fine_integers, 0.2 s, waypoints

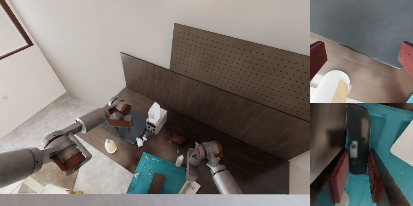R 329 -216 17, 0 0 -100, -99 17 0, 19. L 574 209 84, 1 0 -100, -12 -99 0, 78. Base. Camera 62 -1 981, 64 -1 -76, 0 -100 1
32920,-21557,1708,20190,-24028,-32,1926,57439,20928,8431,31336,-1828,197,7807,0,0,0

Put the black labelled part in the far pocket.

32702,-21297,3214,20219,-24047,-21,1042,57434,20938,8431,31338,-1825,193,7762,5,-2,7
